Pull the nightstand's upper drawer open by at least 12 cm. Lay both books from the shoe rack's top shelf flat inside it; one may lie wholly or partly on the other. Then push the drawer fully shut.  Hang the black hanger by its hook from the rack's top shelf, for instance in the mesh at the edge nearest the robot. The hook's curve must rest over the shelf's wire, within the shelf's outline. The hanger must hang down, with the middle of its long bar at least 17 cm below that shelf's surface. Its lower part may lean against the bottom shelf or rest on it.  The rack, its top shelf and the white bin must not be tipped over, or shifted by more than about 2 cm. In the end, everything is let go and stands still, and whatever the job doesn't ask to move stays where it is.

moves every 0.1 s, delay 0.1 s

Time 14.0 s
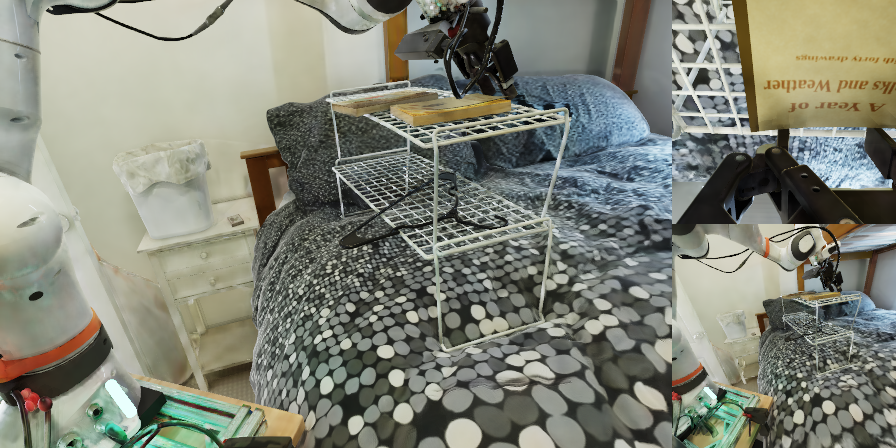C526 R570534434550586510476503597060e428466382

R444503484503503502500
R444503485503503502500
R444505485503503503500
R450506488503502503500
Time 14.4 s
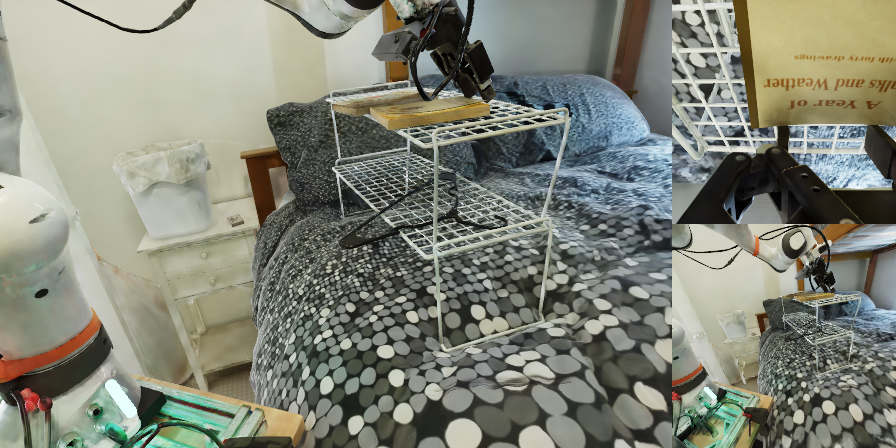C526 R560533430551585508480503598060e420461376

R458506491503501503500
R470498494503501503500
R479491497502500503500
R481474500501499504500
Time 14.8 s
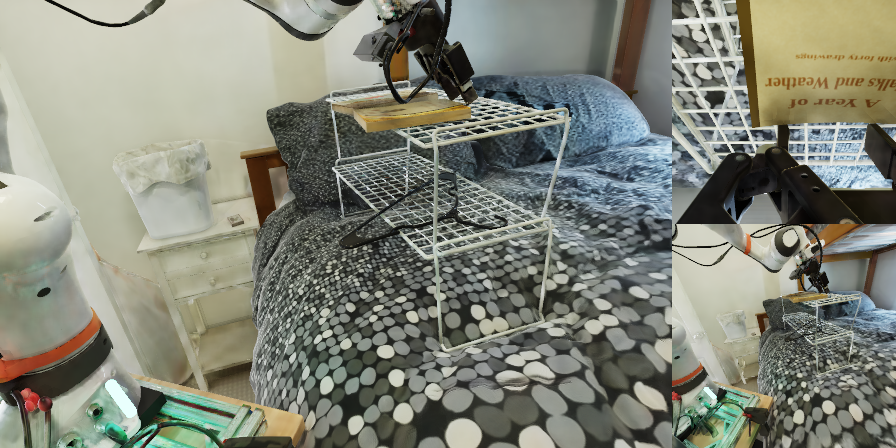C526 R553532428551586508482502598060e415458370

R480459502500499505500
R460447507499497510500
R440442511498495514500
R424443515497493518500
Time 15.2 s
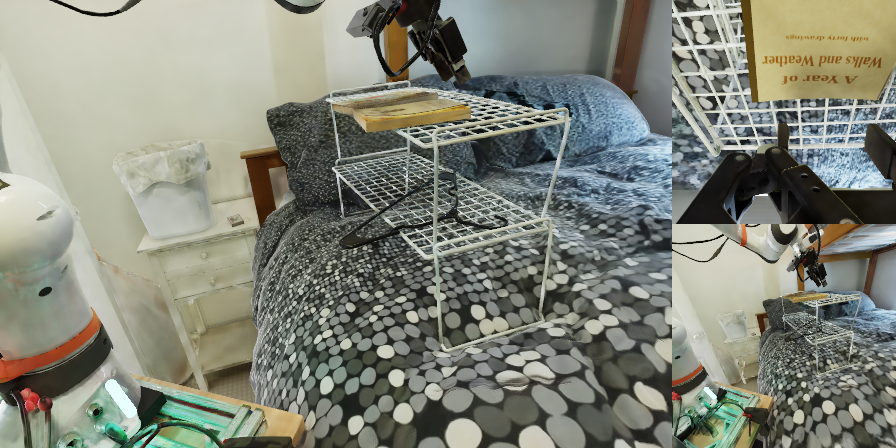C526 R548522429547588507482502598060e413457367

R417445516497492519500
R425454514498492518500
R434462513499492516500
R449474510499493513500
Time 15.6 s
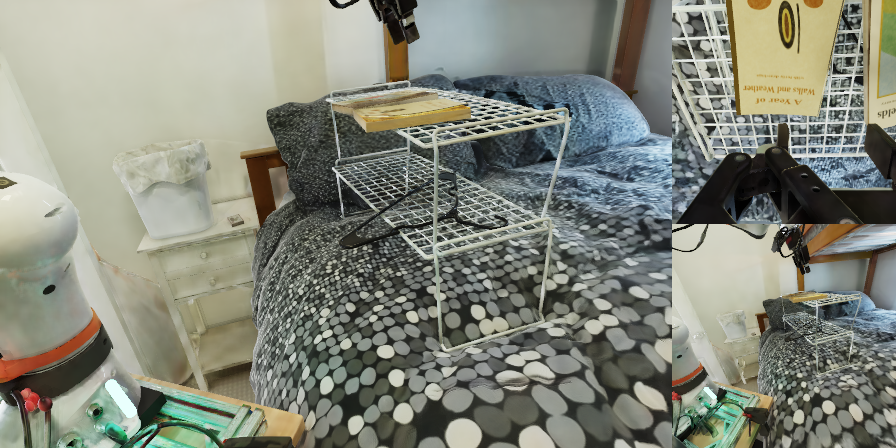C526 R528505433532594506478502597060e408455362

R459481508499494511500
R470488506499494509500
R476492505500495507500
R482496504501495505500
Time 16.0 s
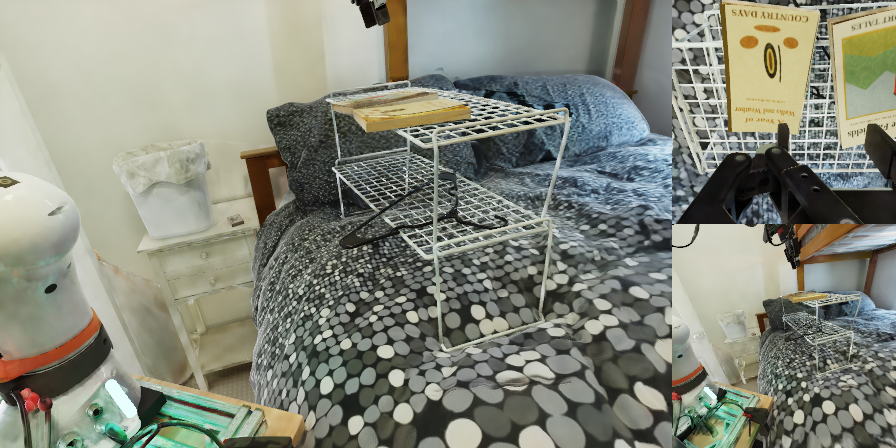C526 R518499435525597505475502597060e407455362

R486499503501496504500
R488500503501496504500
R488501502501496504500
R488500503501496504500
